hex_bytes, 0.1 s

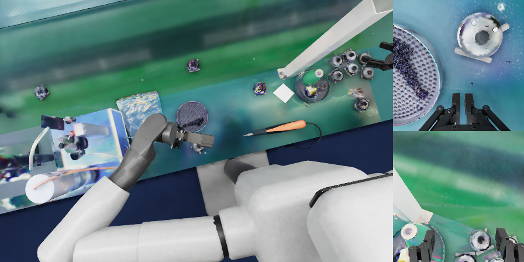R 582 636 296, -49 59 65, 81 3 58, 72. L -54 801 22, 17 98 -4, -19 0 -98, 6. Camera 835, 0 100 6, 100 0 0

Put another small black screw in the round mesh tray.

8008008008008008000007F781D8168017FE7F4ED7
